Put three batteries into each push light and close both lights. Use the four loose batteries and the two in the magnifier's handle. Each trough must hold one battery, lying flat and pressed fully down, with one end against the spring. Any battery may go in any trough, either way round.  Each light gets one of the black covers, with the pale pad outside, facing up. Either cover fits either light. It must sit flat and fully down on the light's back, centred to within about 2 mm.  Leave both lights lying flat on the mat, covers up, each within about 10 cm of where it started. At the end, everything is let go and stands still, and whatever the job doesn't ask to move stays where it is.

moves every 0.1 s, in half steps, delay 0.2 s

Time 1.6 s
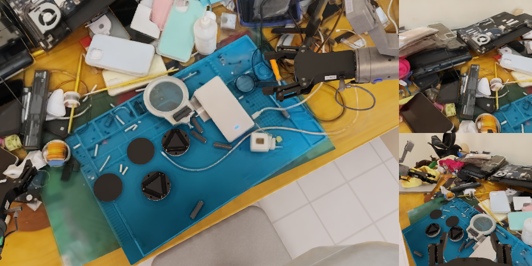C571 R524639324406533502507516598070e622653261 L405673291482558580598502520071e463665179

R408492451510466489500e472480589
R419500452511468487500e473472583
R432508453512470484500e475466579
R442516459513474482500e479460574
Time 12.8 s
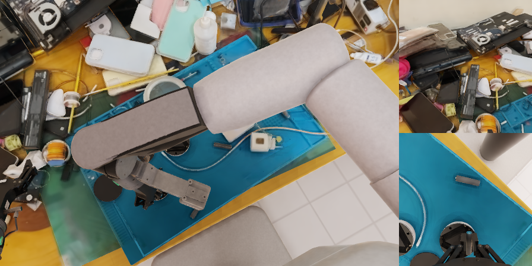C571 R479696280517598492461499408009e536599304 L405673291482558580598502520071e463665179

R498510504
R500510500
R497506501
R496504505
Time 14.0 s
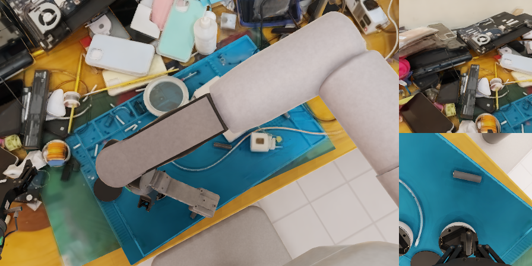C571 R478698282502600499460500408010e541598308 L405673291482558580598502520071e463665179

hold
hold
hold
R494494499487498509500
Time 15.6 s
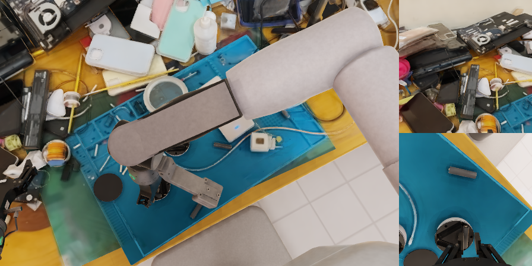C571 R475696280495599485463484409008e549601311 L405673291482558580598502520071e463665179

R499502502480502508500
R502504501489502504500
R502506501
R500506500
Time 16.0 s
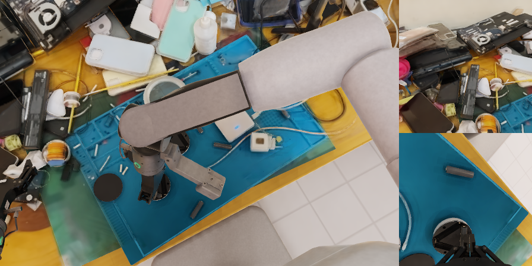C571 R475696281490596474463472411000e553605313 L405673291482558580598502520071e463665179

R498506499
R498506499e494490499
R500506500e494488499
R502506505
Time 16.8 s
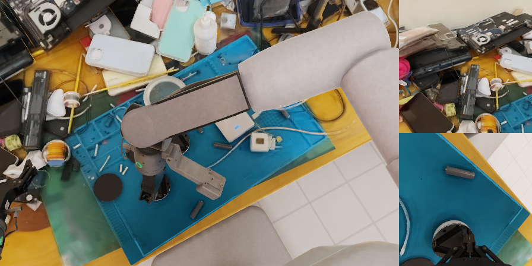C571 R475698280490596473464472411000e553604313 L405673291482558580598502520071e463665179

R500508500
R500508500e492492498
R500500500
R500500500500500500500
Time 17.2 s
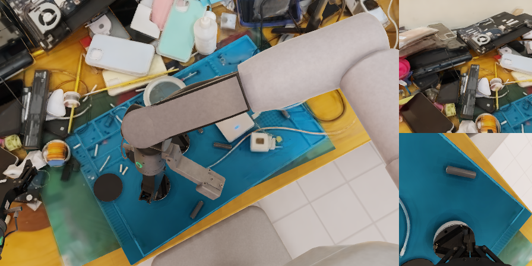C571 R475699280490596473464471411000e552605313 L405673291482558580598502520071e463665179

hold
hold
R502490501512500495500
R501480503525500490500
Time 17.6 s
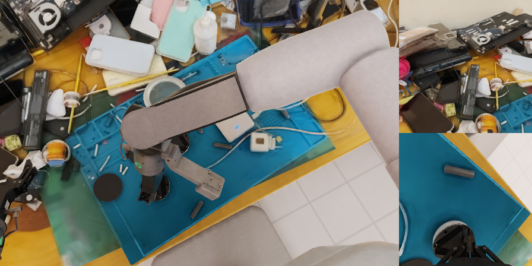C571 R475699280489596473464471411000e550602312 L405673291482558580598502520071e463665179

R494464504530498488518
R488458507532496489518
R488472505521496494515e474478485
R493488501507498499500e493502496
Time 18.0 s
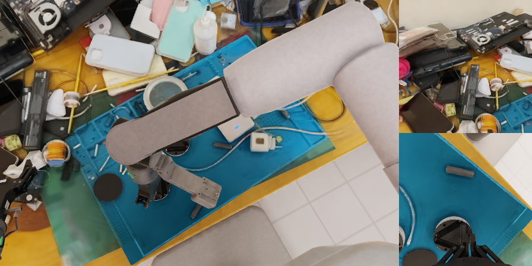C571 R474693281497600491461491408014e546597310 L405673291482558580598502520071e463665179

hold
hold
hold
hold
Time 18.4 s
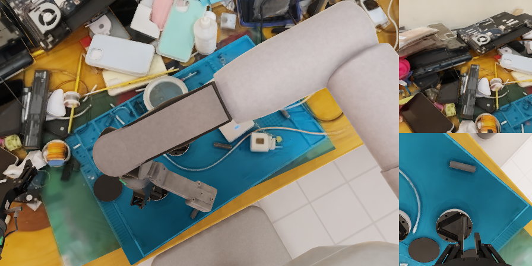C571 R474692281498600494462494408017e545594309 L405673291482558580598502520071e463665179

R514504527501510498500e514494507
R550512593503536495500e547478523
R597518665506564492500e585460535
R630514704510580494500e609450536
R633506683509576495500e609454527
R599498622507552499500e578468514
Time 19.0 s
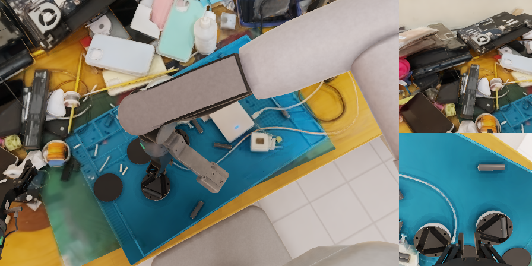C571 R489695307500600497430498429017e555590313 L405673291482558580598502520071e463665179

R545496553504522500500e536484504
R510498512
hold
hold
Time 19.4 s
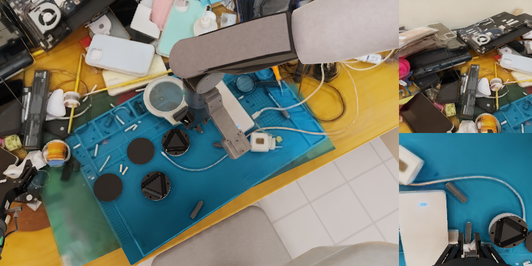C571 R502695322500600500415500447017e567585316 L405673291482558580598502520071e463665179

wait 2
R500512500500502500500
R500522500500504500500
R503524499
R503522499
R501524498e505530504
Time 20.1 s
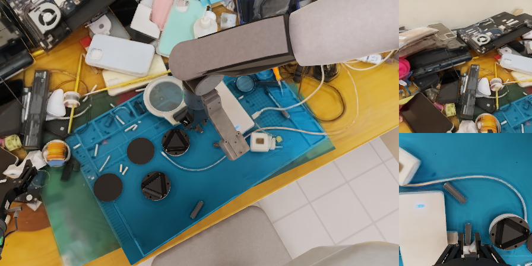C571 R501698322500600500415500448017e566587316 L405673291482558580598502520071e463665179

R501524498e505530504
R500522496
R500514500
R500510500
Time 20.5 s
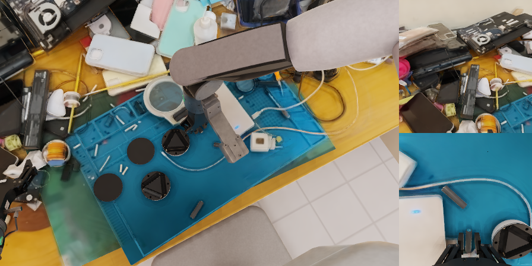C571 R502702322500600500415500448017e566591316 L405673291482558580598502520071e463665179

R500504500500502500482
R500502500500502500482
R500502500500500500491
R500502500500500500491
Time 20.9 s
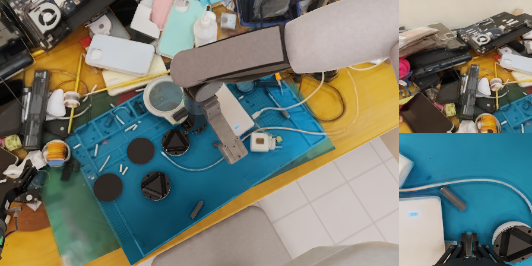C571 R501703322500600500414500449009e566591317 L405673291482558580598502520071e463665179

R500500500500500500491
R500488500
R500476500
R499448502
R499426502
R496446505
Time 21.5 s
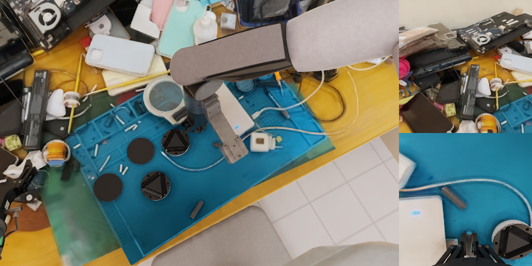C571 R502699321501600499414500449009e567589316 L405673291482558580598502520071e463665179

R496478505
hold
hold
hold
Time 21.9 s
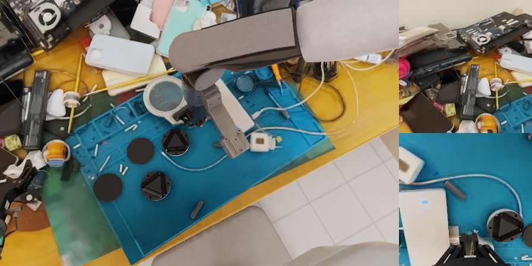C571 R501692322500600500414500449009e568585316 L405673291482558580598502520071e463665179

R496498498499504502491e500500500
R484500497496516503491e496502500
R470502494495534506491e487504498
R456504494492548507491e483508498
R454504493490556506491e479510498
R454504493489564504491e477510498
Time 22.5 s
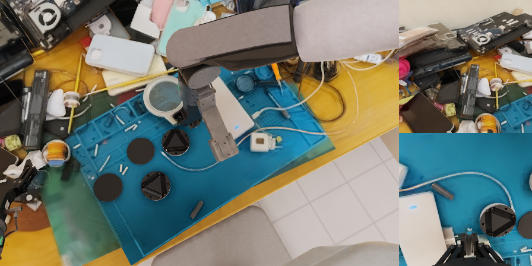C571 R496692320496600496405495469009e567586316 L405673291482558580598502520071e463665179

R460504491487568500491e475512497
R464504491486566497491e475512497
R471506490487560496491e478512496
R479506488487552494491e479510497
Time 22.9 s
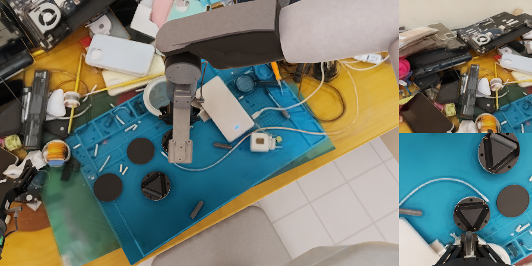C571 R487692319492599489402494518009e562588315 L405673291482558580598502520071e463665179

R488504488488540492491e484508497
R493502492494522495491e490506497
R495502496498508499491e496504500
hold
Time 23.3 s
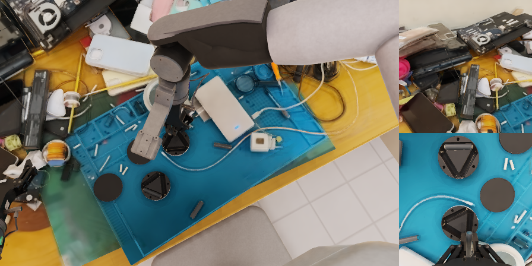C571 R484693317492598485411500545009e559589315 L405673291482558580598502520071e463665179

hold
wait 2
R495504491
R492508485
R490510480
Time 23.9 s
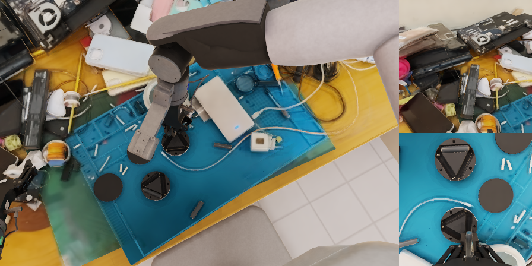C571 R484693316492598485411500547009e559590315 L405673291482558580598502520071e463665179

R492508480
R493506483
R492506485
R492506485
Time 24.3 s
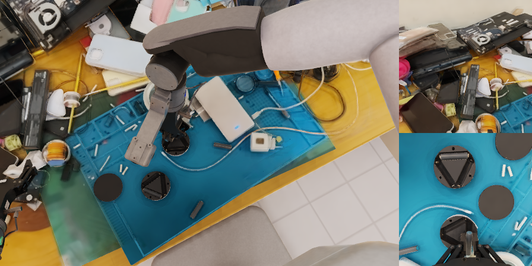C571 R482695313492598484411500546009e557590314 L405673291482558580598502520071e463665179

R495504488
R498506495
R498510499
R500512500
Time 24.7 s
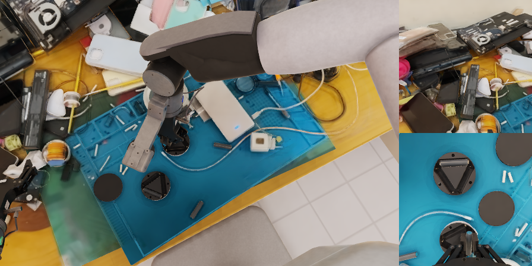C571 R481696311492598484411500546009e556591314 L405673291482558580598502520071e463665179

R500510500
R503506504
R504502506
R503500508
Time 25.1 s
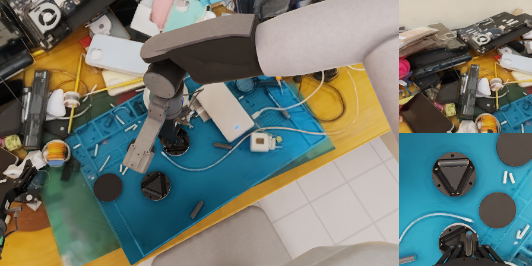C571 R481697311492598484411500546009e556592314 L405673291482558580598502520071e463665179

R503500508
R502502505507502495491
R503502504516504490491
R500500500520502490491
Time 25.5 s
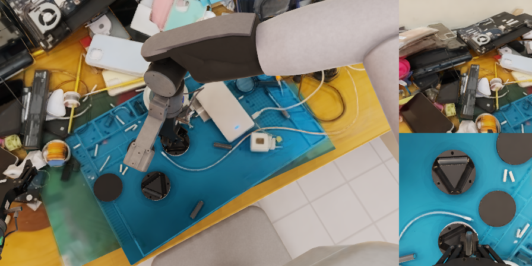C571 R482697312493599485412500547009e555591314 L405673291482558580598502520071e463665179

R500500500520500490491
R500500500512498493514
R500500500504498497508
R501500503500500500506
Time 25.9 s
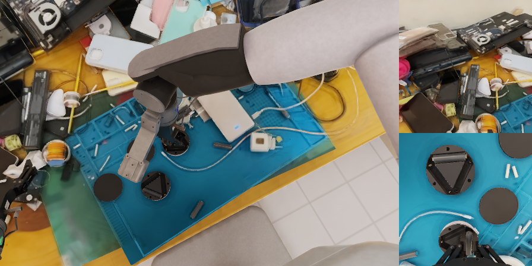C571 R482698312499600498412500548010e552590312 L405673291482558580598502520071e463665179

hold
hold
hold
R497494505510498512500
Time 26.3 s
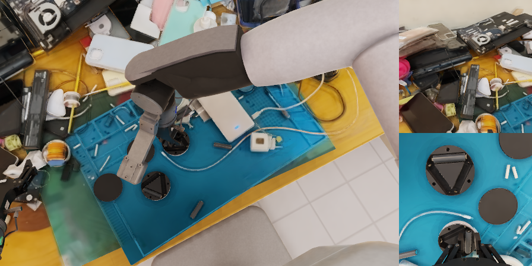C571 R482698312499600498412500548017e552589312 L405673291482558580598502520071e463665179

R495486511519496525500
R499486506514496518500
R502490501504498506500
R497494501
R497496501
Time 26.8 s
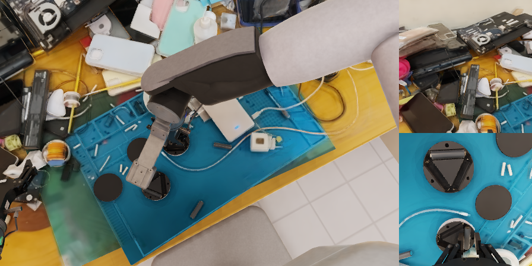C571 R481696313488599506412487546017e557587314 L405673291482558580598502520071e463665179

R497496501
R496496503
R497496501
hold
hold
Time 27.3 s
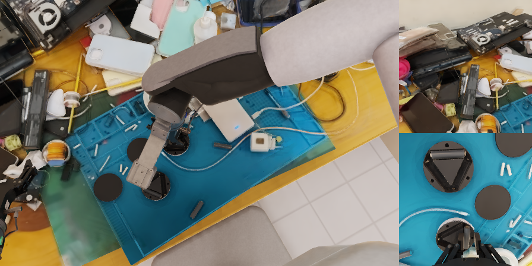C571 R481696313488599506412486546017e557587314 L405673291482558580598502520071e463665179

hold
R499500502503502508483
R498502504508504515483
R504504502507504517492
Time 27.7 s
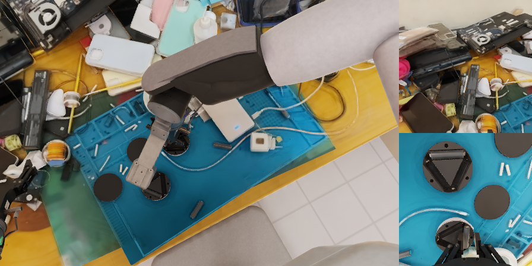C571 R480696314485599507413483546008e559587314 L405673291482558580598502520071e463665179

R504504497507504517500
R505506498505502509500
R505510494
R502508496
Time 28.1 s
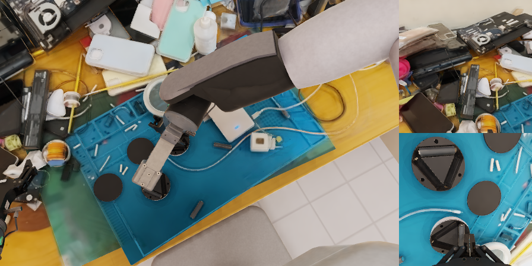C571 R480696315475596514416471547000e563588316 L405673291482558580598502520071e463665179

R502508496
R501510498
R503510499
R503510499
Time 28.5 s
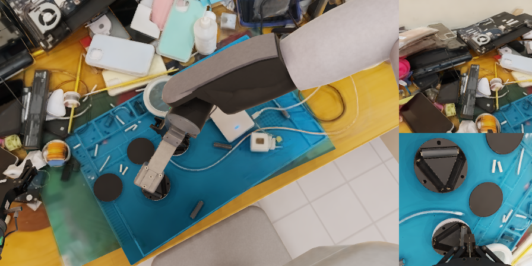C571 R480697314475596514416471547000e564589316 L405673291482558580598502520071e463665179

R501508498
R501508498
R502510496
R504510497
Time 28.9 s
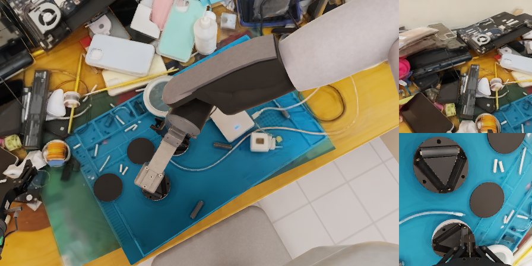C571 R480698314475596514416471547000e564589316 L405673291482558580598502520071e463665179

R504510497
R503510499
R503512499
R504512497
